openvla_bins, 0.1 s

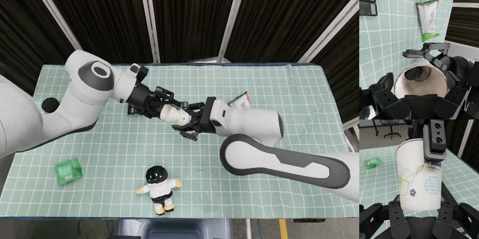R -3 2 728, -84 -5 54, 29 -88 37, 48. L -27 -24 692, 81 41 42, 57 -40 -71, 84. Camera 839, -1 -37 -93

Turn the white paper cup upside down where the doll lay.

128 131 127 127 127 127 145 119 124 123 129 128 129 255
